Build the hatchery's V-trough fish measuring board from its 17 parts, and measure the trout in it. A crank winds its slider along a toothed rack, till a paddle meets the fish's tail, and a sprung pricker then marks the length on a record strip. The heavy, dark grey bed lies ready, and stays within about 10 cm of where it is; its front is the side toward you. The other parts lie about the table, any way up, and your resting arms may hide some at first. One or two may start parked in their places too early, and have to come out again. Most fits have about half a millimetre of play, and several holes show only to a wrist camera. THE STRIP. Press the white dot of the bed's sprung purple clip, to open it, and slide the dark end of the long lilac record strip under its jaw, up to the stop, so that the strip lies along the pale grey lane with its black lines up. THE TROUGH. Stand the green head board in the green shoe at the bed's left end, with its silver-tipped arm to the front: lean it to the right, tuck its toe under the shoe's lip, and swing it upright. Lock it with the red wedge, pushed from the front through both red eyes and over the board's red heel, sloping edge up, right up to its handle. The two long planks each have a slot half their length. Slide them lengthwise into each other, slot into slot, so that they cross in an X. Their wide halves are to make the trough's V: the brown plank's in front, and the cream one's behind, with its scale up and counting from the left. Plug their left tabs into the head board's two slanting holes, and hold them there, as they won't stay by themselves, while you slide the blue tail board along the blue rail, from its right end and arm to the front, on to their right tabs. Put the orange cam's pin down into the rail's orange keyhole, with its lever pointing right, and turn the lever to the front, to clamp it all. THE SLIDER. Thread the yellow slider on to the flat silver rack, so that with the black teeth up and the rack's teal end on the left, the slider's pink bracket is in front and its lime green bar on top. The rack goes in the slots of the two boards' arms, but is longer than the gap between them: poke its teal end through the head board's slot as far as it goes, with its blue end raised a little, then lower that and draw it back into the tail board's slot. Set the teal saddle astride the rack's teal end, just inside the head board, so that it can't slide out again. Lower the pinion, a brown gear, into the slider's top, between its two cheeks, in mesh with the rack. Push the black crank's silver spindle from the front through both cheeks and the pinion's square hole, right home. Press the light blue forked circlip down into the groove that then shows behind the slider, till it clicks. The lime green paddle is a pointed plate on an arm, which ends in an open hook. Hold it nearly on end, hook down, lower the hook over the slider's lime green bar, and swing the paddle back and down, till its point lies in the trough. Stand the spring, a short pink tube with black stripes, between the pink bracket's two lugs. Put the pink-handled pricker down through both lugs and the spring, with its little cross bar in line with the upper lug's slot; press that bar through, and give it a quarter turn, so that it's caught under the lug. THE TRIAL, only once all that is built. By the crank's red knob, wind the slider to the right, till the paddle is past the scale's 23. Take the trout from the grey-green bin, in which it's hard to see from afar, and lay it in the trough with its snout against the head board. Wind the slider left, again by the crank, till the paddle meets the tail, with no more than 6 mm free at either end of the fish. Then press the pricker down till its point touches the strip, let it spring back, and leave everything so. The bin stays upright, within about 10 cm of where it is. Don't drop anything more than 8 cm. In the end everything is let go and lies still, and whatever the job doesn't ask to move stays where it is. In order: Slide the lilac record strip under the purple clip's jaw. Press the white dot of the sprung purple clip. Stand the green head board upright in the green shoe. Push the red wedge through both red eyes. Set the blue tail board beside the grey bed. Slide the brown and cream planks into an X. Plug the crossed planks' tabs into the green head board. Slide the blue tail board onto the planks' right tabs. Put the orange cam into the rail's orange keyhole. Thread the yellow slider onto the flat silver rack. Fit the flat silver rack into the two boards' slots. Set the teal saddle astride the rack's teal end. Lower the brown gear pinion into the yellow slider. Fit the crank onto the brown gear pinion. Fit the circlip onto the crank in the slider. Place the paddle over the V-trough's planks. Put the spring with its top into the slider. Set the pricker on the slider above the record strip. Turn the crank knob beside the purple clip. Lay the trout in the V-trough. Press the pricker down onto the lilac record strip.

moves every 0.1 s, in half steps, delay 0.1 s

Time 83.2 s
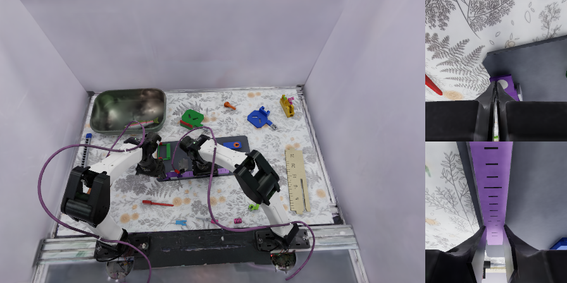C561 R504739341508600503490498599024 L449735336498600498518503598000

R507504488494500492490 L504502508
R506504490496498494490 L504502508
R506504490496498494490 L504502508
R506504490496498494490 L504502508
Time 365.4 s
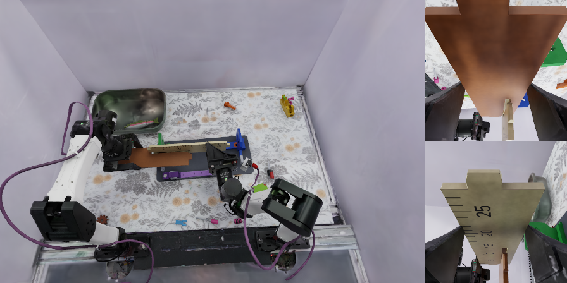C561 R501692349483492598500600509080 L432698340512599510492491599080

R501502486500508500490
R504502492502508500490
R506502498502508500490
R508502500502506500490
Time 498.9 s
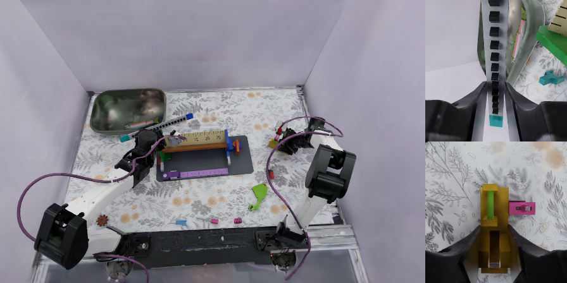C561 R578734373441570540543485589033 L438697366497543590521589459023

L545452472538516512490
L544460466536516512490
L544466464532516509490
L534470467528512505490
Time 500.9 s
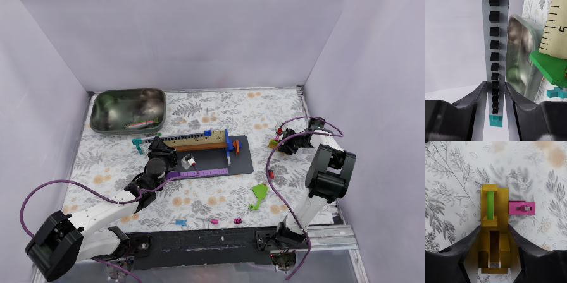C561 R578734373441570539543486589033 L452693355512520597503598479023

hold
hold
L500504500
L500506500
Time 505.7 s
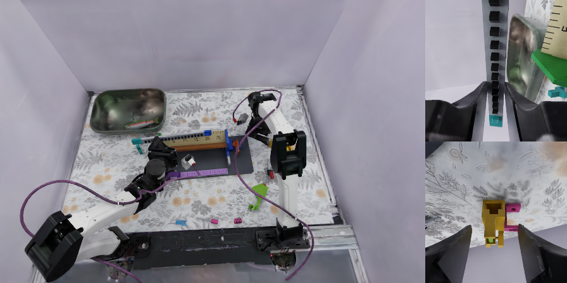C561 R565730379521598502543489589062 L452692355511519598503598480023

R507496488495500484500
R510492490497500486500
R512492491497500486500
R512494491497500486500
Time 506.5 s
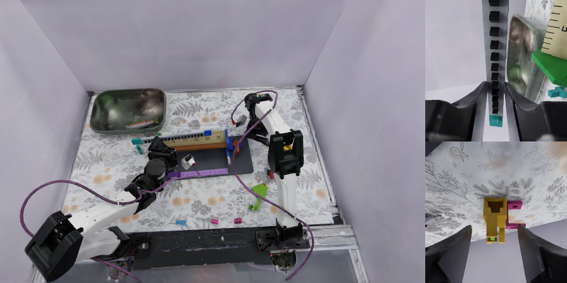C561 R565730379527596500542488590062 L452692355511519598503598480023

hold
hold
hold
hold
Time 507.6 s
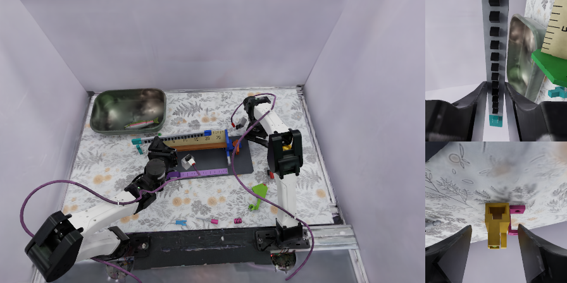C561 R566734378530596500542487590062 L452692355511519598503598480023

R514524505500500500500
R514528501
R514528501
R514526501
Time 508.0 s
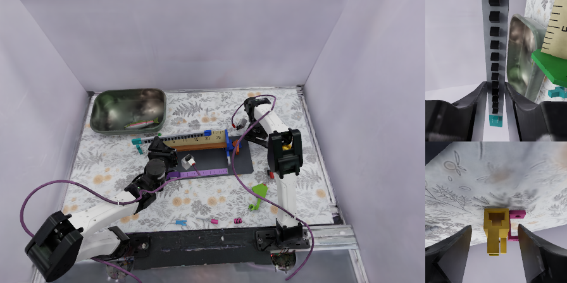C561 R566736378530596499543487590062 L452692355511519598503598480023

R514518503
R512514505
R512510505
R512510503
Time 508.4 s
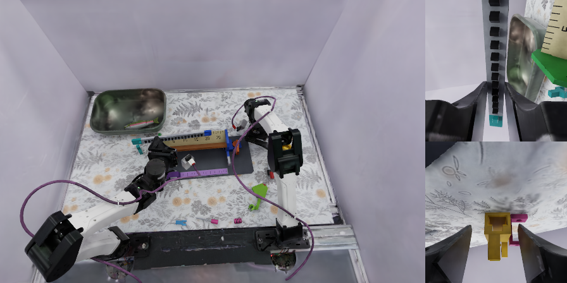C561 R567738378530595499543487589062 L452692355511519598503598480023

R510508502
R506504502
hold
hold
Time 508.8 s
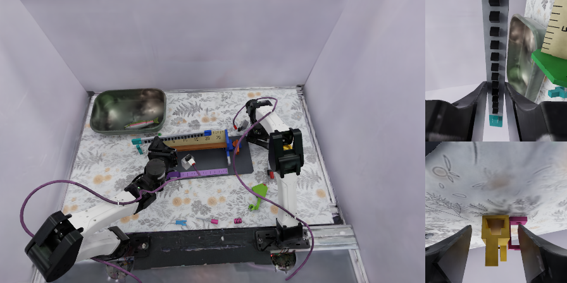C561 R568739378530596499543487589062 L452692355511519598503598480023

hold
hold
hold
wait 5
R498498500500500500460
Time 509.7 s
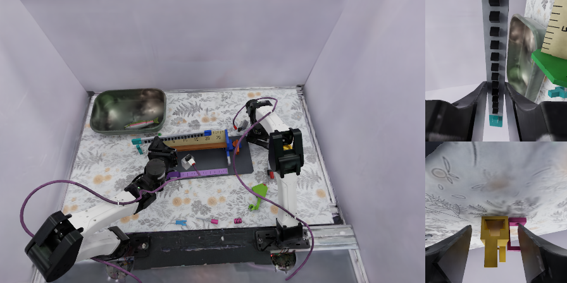C561 R568739378530596500542487590062 L452692355511519598503598480023

R498498500500500500460
R498498500500500500460
R498498500500500500468
R498498500500500500467
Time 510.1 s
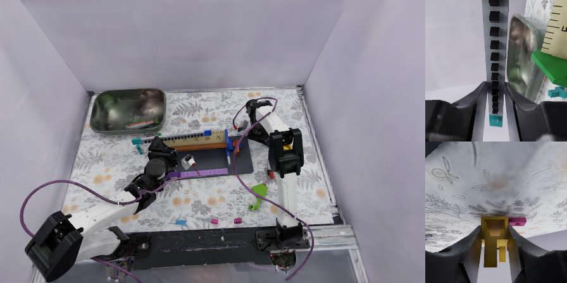C561 R568739378530596500542487590033 L452692355511519598503598480022

R500498500500500500467
R500484496498500500490
R502470490494500500490
R500452494498500500490
R500436502
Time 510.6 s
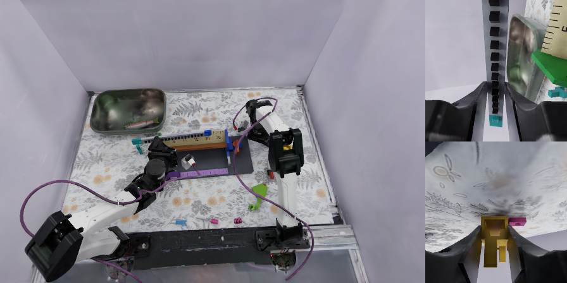C561 R568739377530595498542489590033 L452692355511519598503598480022

R498442508
R498452506
R498468500
R500474496
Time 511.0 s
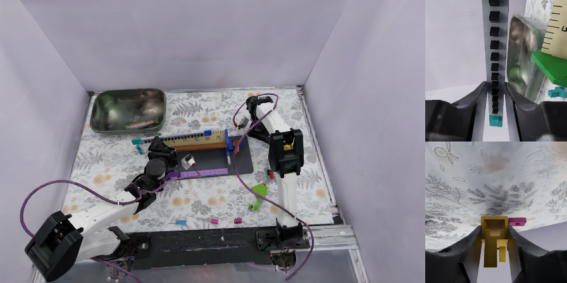C561 R568734378530595498542488590033 L452692355511519598503598480022

R500476500
R500476502
R498476504
R498478506
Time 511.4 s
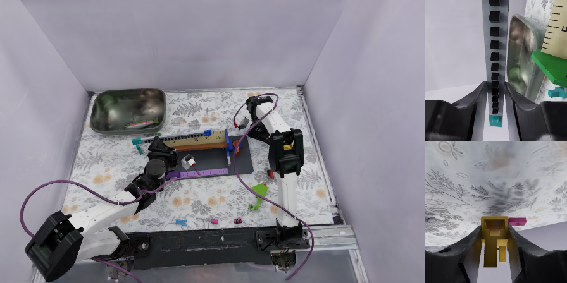C561 R568734377530595497542490590033 L452692355511519598503598480022

R498484504
R500490502
hold
hold
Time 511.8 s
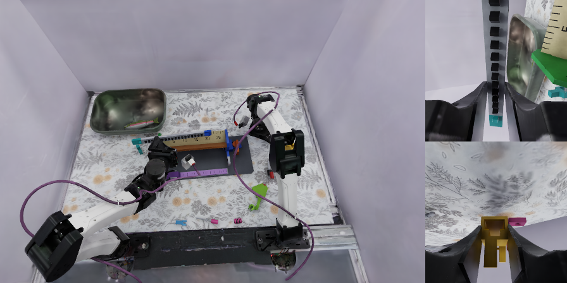C561 R568731378530595499542488590033 L452692355511519598503598480022

R500504500
R500506500
R500506500
R498504500
R498504500
R500504500
R500504500
R500504500
R496476498502508504490
R494446498506516506490
R490428506516528511490
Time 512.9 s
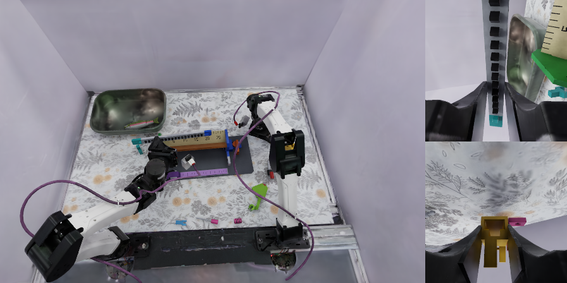C561 R568729378529596499543488590033 L452692355511519598503598480022

R490424510523536515490
R490440504527542519490
R490448502529546521490
R488456505531548521490
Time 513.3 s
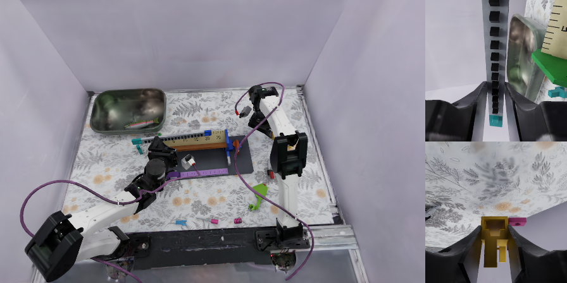C561 R566720381524597506554482582033 L452692355511519598503598480022

R486466509531550523490
R481478513531550525490
R481486517531548525490
R481490517531548527490
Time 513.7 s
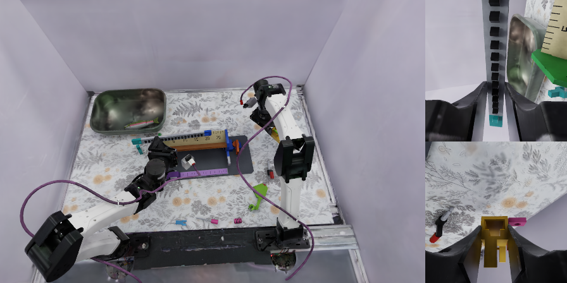C561 R564714381518597514571478567033 L452692355511519598503598480022

R479488523531548527490
R479488525533548530490
R477486529533548532490
R477490529533548534490
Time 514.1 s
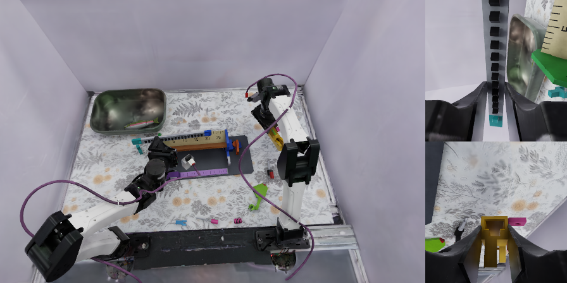C561 R562712382511597522585479549033 L452692355511519598503598480022

R474486533533546534490
R474486535534546536490
R472486537534546536490
R472484537532544538490
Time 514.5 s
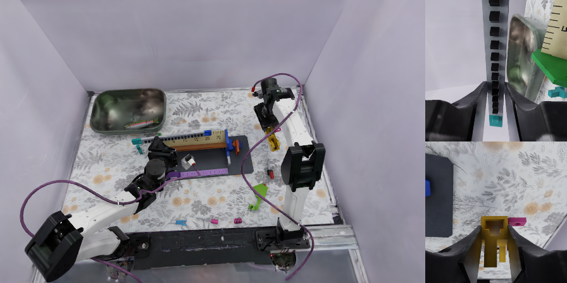C561 R559710383505595531595485529033 L452692355511519598503598480022

R472480541534544540490
R472480541534542542490
R472480539532542542490
R472476541532542544490
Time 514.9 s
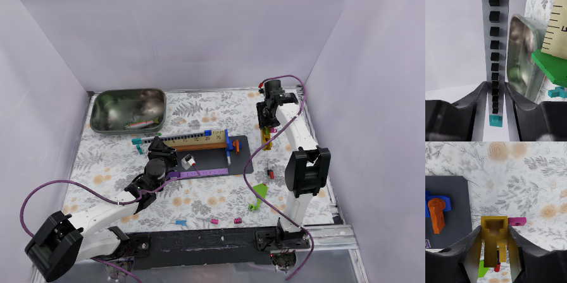C561 R557708384499592540600497509033 L452692355511519597503598480022

R470474543534540544490
R470474541532540546490
R470470539532538546490
R468466541534536548490
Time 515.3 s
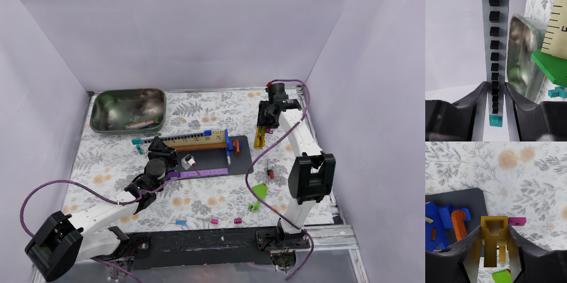C561 R554707386493587549599513492033 L452692355511519597503598480022

R470464539534536550490
R470462537534534550490
R470458537534534552490
R470456535532532551490
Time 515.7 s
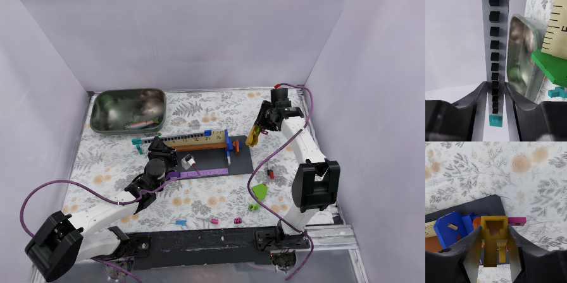C561 R551704386487580558592531478033 L452692355511519597503598480022

R468454533532530553490
R469452529532528555490
R471452525532528555490
R471450521532524555490
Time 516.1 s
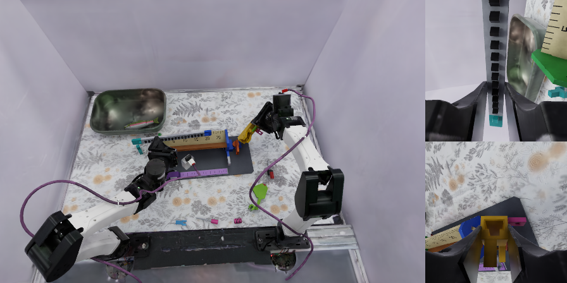C561 R548702386481572567580551468033 L452692355511519597503598480022

R473448519532522555490
R471448517530520553490
R469448513528518551490
R468444509528516553490
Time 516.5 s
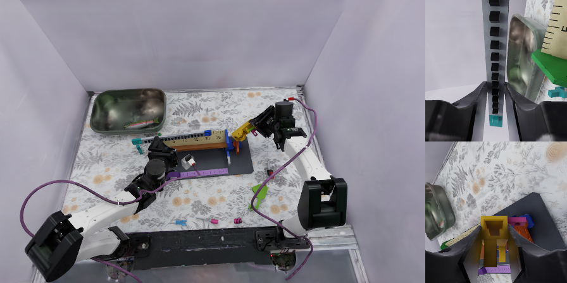C561 R545700384475563574564568464033 L452692355511519597503598480022

R468442505530514553490
R466442498530512555490
R466440494529512557490
R463438486529510561490
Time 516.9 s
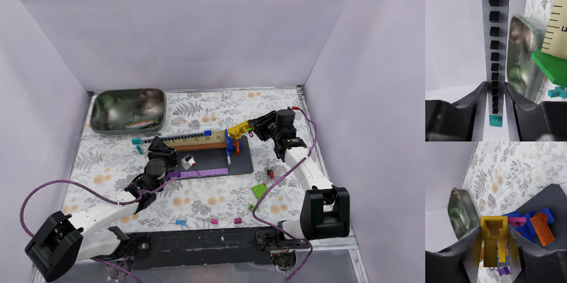C561 R543697381471553580545581463033 L452692355511519597503598480022

R461438480529508561490
R457442474527506561490
R459444472527504557490
R467448482524502545490
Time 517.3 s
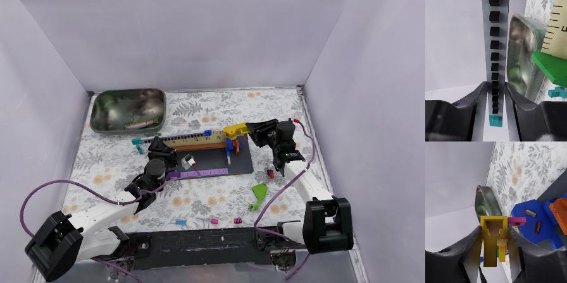C561 R540695376466541585522591465033 L452692355511519597503598480022

R468456489523500533490
R470462493519500525490
R468474491517500519490
R474480491513500515490
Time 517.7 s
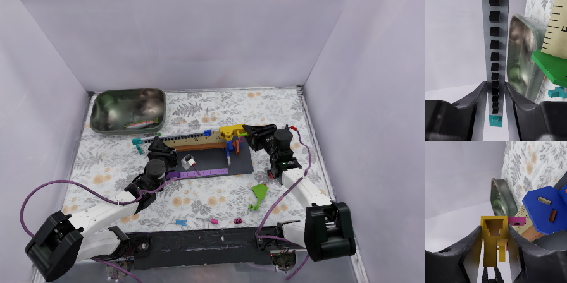C561 R536694372461534586510594468033 L452692355511519597503598480022

R484478497513502513490
R488476501516502511490
R486474503516502509490
R480476501516500509490
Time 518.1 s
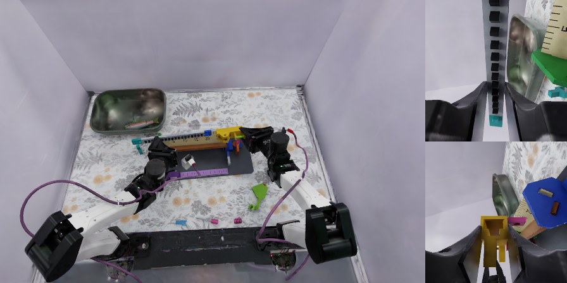C561 R533695370460533586507594467033 L452692355511519597503598480022

R478474501514500509490
R484476503514500509490
R492478506514502509490
R496478506514502507490
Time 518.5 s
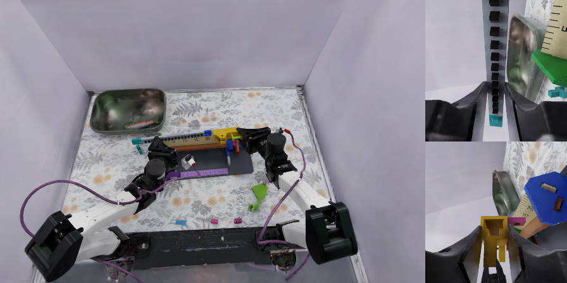C561 R530694370459532585507594468033 L452692355511519597503598480022

R498478506514502507490
R496478506514500507490
R496478506514500507490
R496478506512500507490
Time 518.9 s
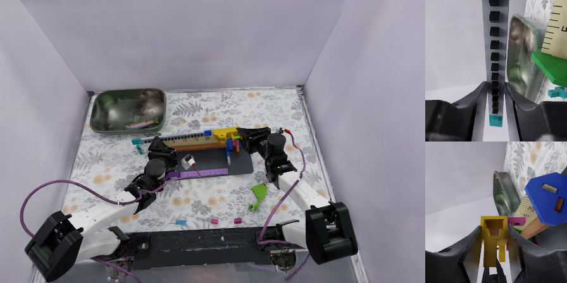C561 R530694370459531586507595469033 L452692355511519597503598480022

R496480506512500507490
R498482506510500504490
R498488504508500502490
R500494504
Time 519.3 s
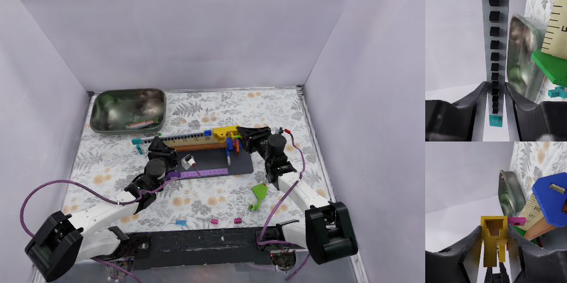C561 R530692370459527587504596473033 L452692355511519597503598480022

hold
R500506502
R500508500
R500506500
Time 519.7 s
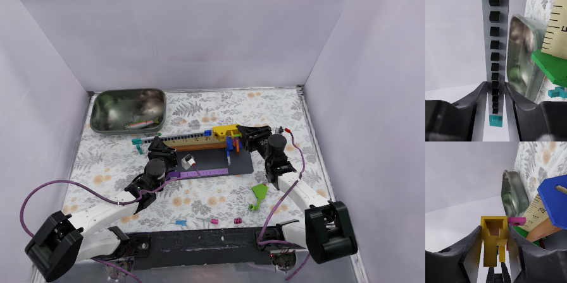C561 R530691370458525588504597475033 L452692355511519597503598480022

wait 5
R498502498
R496502498498502500490
R492502498
R488502497
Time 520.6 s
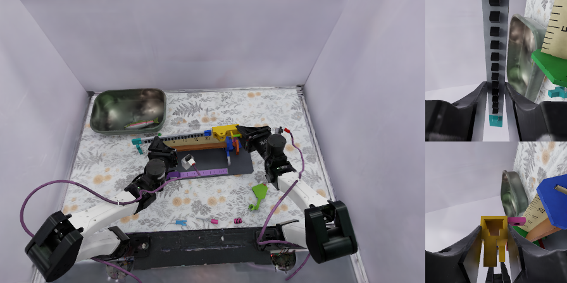C561 R529691370459525588504597475033 L452692355511519597503598480022

R486500497
R486500497
R486500497
R484500497
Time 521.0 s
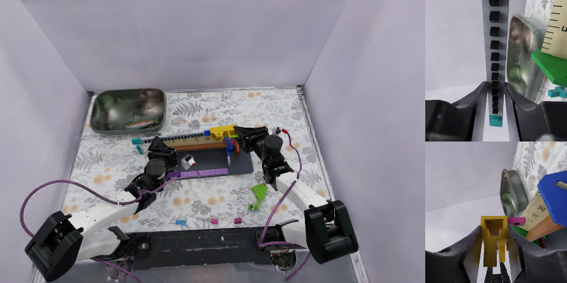C561 R527691370459525588505597475033 L452692355511519598503598480022

R486500497
R488500497
R492500498 L504500500
R492500498 L506502500
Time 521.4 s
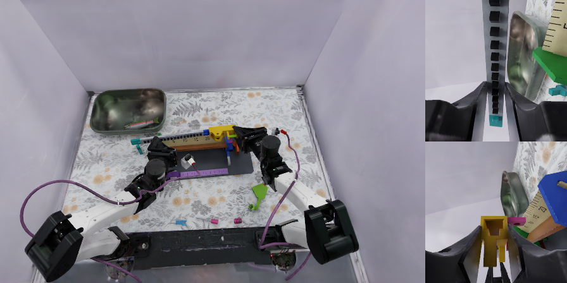C561 R526691370461525589504597474033 L451692355510519598503598481022

R492500496 L506502500
R490500496498494502490 L504500500
R492500498 L504502500
R492500498 L506500500
R494500498 L504502500
R494498498 L504502500
R494498498 L504500500
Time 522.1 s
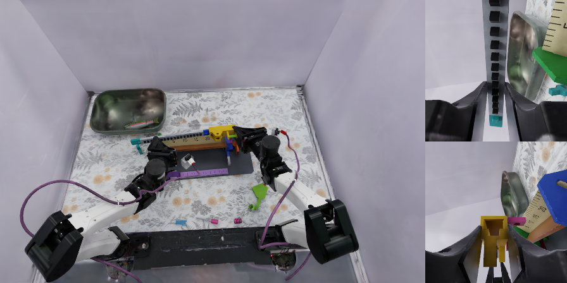C561 R526692370461526588503596474033 L451692355510519598503598481022

R494498498 L504500500
R494498498 L504500500
R494496498 L504500500
R494496498 L504500500
R494494498 L504500500
R492496496498494500490 L508500502
R488498495496492498490 L510500502500504498490
R486494495496492498490 L514500503
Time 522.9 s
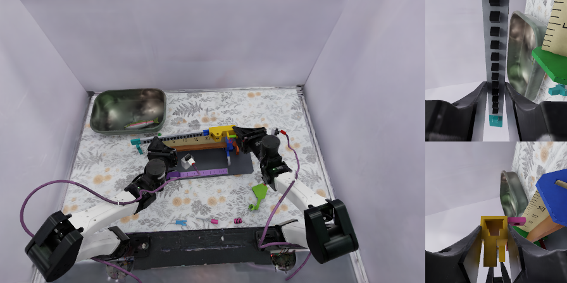C561 R526692370461527588504596472033 L451693355510519598503598480022

R484488497500492500490 L516496503500504496490
R484486497502494500490 L518496503500504496490
R492486504 L512494501
R490484502 L514492501
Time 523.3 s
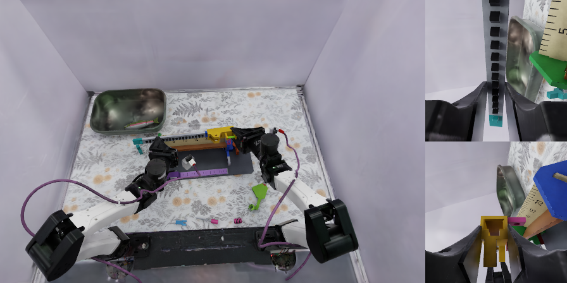C561 R524693369457530585505595469033 L453693355513520597503598480022

R486482501506500500490 L516490501
R486482501508500500490 L514488501
R488480501508500500490 L514486501
R488478501508500502490 L512484501
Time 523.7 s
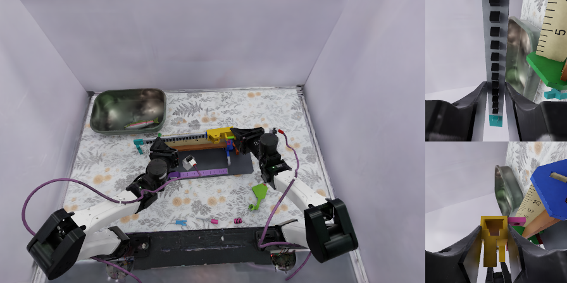C561 R524694369458531585505594468033 L453694355512521597503598479022

R490476502508500502490 L512482501
R490476502508500502490 L512482503
R490476502508500502490 L512484503
R492480502508500502490 L508488502
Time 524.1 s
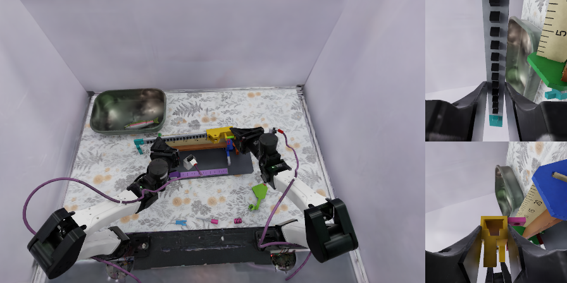C561 R523693369458531585505595468033 L454694356512520597503598479022

R494486500506500502490 L504492500
R498488500 L502494500
R500490500 L502496500
R500492500
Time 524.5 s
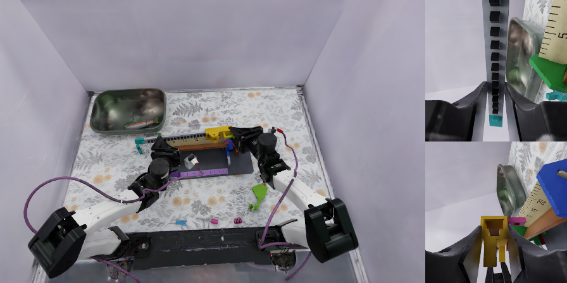C561 R522692369458530586505595470033 L455693356512520597503598480022

R500492500
R500494500
R500494500
R500494498
R500496498
R500496498
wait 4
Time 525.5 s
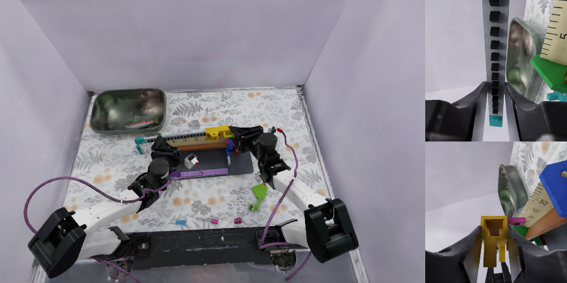C561 R522691369458529586505595471033 L455692356512519597504598480022

hold
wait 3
R496502500500502500490 L504502500
R492502502 L508502500502498502490
R482502501 L516502503
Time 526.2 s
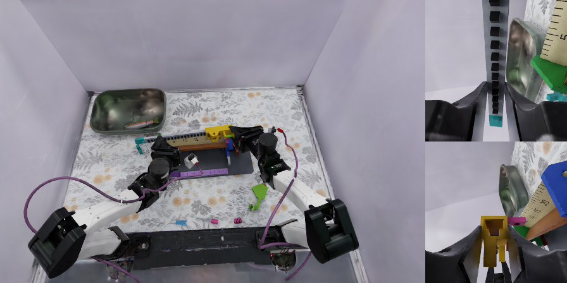C561 R522690369458528586505596471033 L455692356512519598505598481022

R476502499 L526502505
R476504501 L526504509
R478506503498506500490 L522504509
R480506507496508500490 L518504509500494504490
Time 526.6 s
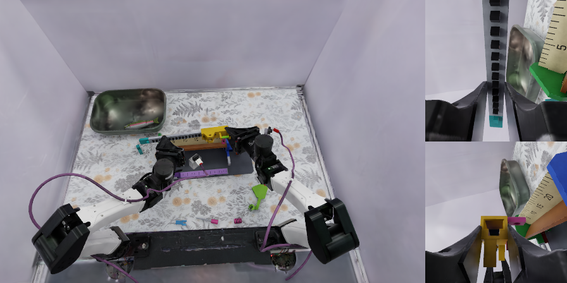C561 R518690368456527586506596473033 L460692356514518597505598481022

R481508511496508500490 L514504509500492504490
R485510513496510500490 L508506510500490504490
R487510517496512498490 L502508510500488504490
R489508520496512498490 L497506512500486504490
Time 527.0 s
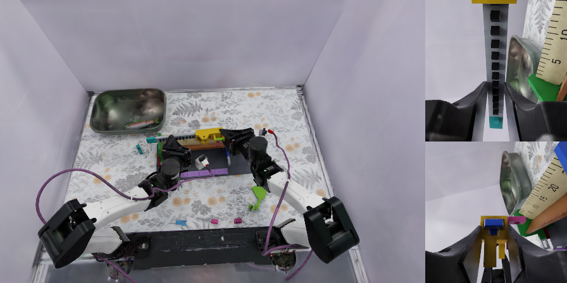C561 R512690365454526585506596474033 L467692356518518597505598481022

R489506522496512498490 L495506512500484504490
R491506524496514498490 L493504514500482504490
R489506522494514498490 L491506514500482506490
R491508522494514498490 L489508514500480506490
